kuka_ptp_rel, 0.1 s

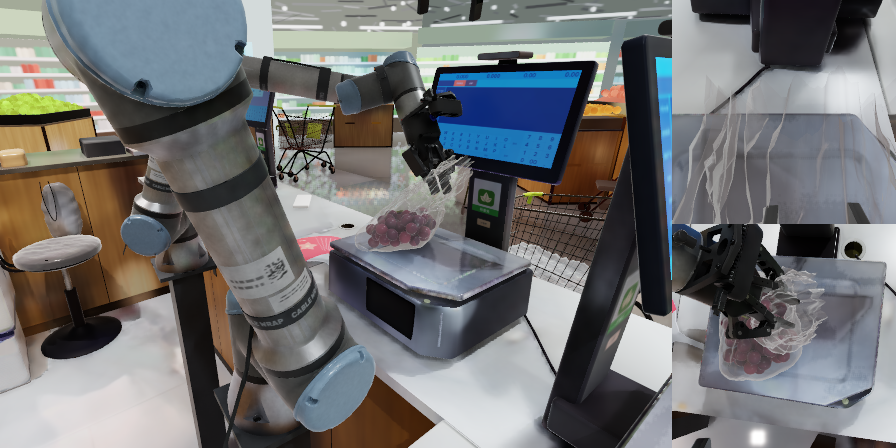R joints -86 -70 -66 -119 103 -4, 305 -379 610, 23 25 -94, 19 -96 -20, 87. L joints -123 -111 -79 -64 56 50, 425 -290 307, -11 -59 -80, -99 1 13, 36. Camera -193 -830 522, 51 79 -35, 84 -55 -1

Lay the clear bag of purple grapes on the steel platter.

L: PTP_REL {A1 -0.21, A2 -0.26, A3 0.44, A4 -0.28, A5 0.36, A6 -0.18}
L: GRIP(35.9)
